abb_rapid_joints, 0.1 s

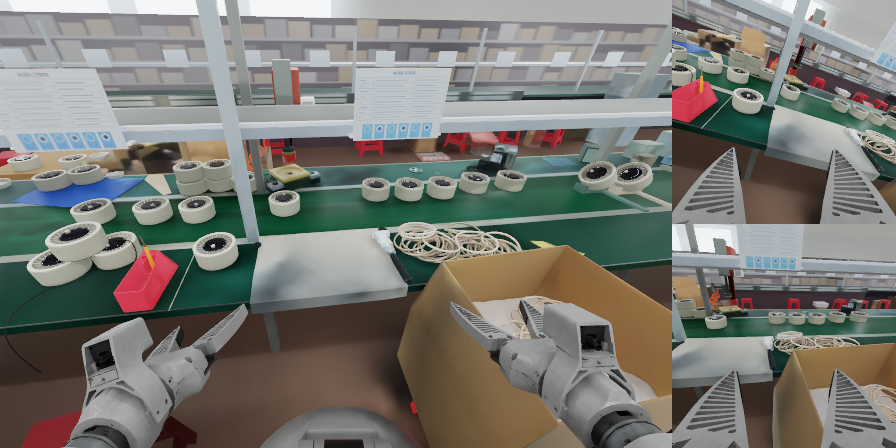R joints -143 3 10 -167 4 -25 6, 221 -265 243, 94 -1 -35, 1 -100 4, 119. L joints 142 -17 -9 -167 -17 32 -10, 209 253 217, 92 -1 -40, 13 -94 32, 119. Base. Camera -115 24 649, 84 -1 -55, 0 -100 1
T_ROB_R: MoveAbsJ [-142.7,3.1,9.6,-167.0,3.6,-24.5,6.4], vmax, fine, tool0;
T_ROB_R: g_MoveTo 118.7;
T_ROB_L: MoveAbsJ [141.8,-17.1,-8.6,-166.8,-17.3,31.9,-10.3], vmax, fine, tool0;
T_ROB_L: g_MoveTo 119.2;
Set_base [0.0,0.0,0.0];

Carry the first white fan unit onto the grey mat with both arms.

Set_base [10.0,-0.1,0.4];
